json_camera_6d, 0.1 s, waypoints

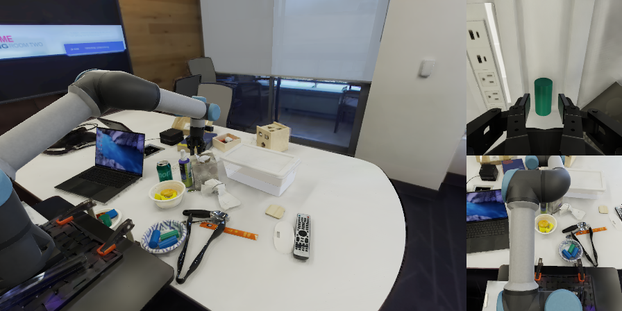R -201 -2 1264, -10 96 26, 81 24 -54, 37. Camera 641, -4 -89 -45
{"arm": {"position": [-0.201, -0.002, 1.264], "rotation": [0.582, -0.157, 0.798, 0.807, 0.237, -0.542], "gripper": 0.037}}

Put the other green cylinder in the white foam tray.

{"arm": {"position": [-0.216, -0.044, 1.200], "rotation": [0.664, -0.161, 0.730, 0.747, 0.190, -0.638], "gripper": 0.037}}
